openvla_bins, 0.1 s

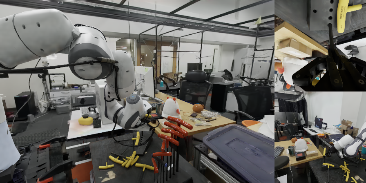R 35 227 943, 16 56 81, -98 -3 22, 10. Camera 551, -1 -98 -20

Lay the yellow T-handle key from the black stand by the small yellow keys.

128 122 127 128 128 128 0
